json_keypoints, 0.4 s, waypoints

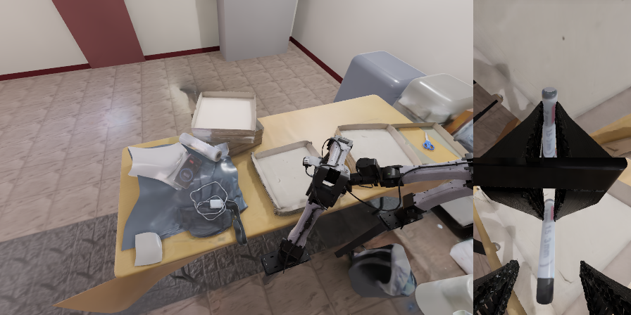R 237 -34 101, 47 61 -64, 79 -61 0, 76. L 281 26 114, 8 12 -99, 79 -62 -1, 15. Camera -122 567 950, 60 -18 -78, -30 -95 0
{"right": {"points": [180.7, -106.7, 177.5, 199.1, -4.3, 101.0, 274.9, -62.8, 100.8]}, "left": {"points": [271.5, 11.7, 233.1, 294.5, 14.7, 114.1, 266.8, 36.4, 114.5]}}

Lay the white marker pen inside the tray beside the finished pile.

{"right": {"points": [179.3, -107.7, 181.0, 198.4, -4.1, 105.9, 275.0, -63.5, 105.9]}, "left": {"points": [271.5, 11.7, 233.0, 288.5, 19.4, 114.0, 272.7, 31.8, 114.3]}}
